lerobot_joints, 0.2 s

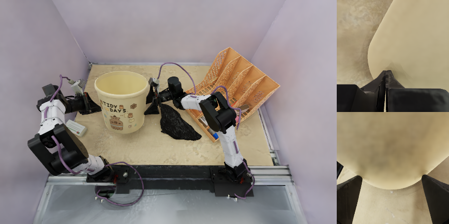R joints 36 131 83 36 -68 11, 329 133 115, -25 97 -7, 90 20 -39, 88. L joints 33 85 63 -50 51 24, 299 354 153, 58 -54 -61, -19 -82 54, 0. Camera -110 11 857, 48 -1 -88, 0 -100 1
{"right_j1.pos": 35.6, "right_j2.pos": 131.2, "right_j3.pos": 82.9, "right_j4.pos": 36.3, "right_j5.pos": -68.2, "right_j6.pos": 11.1, "right_grip.pos": 100, "left_j1.pos": 33.5, "left_j2.pos": 84.6, "left_j3.pos": 63.5, "left_j4.pos": -50.1, "left_j5.pos": 50.7, "left_j6.pos": 23.9, "left_grip.pos": 0}

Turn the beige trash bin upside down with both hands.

{"right_j1.pos": 36.7, "right_j2.pos": 128.8, "right_j3.pos": 83.8, "right_j4.pos": 41.9, "right_j5.pos": -69.6, "right_j6.pos": 22.7, "right_grip.pos": 100, "left_j1.pos": 32.4, "left_j2.pos": 83.4, "left_j3.pos": 65.8, "left_j4.pos": -59.6, "left_j5.pos": 57.3, "left_j6.pos": 22.4, "left_grip.pos": 0}
